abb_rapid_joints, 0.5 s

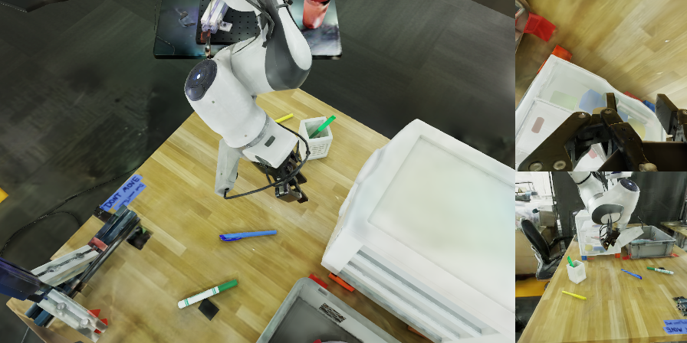R joints -30 44 38 -101 14 148 -107, 709 131 156, 18 52 -83, -98 2 -19, 38. Camera 1053 33 906, -46 1 -89, 0 100 1
MoveAbsJ [-29.9,43.8,38.2,-101.0,13.9,147.7,-107.3], vmax, fine, tool0;
g_MoveTo 38.1;

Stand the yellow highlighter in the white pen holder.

MoveAbsJ [-39.9,39.8,41.4,-110.9,14.5,142.0,-118.4], vmax, fine, tool0;
g_MoveTo 40.0;
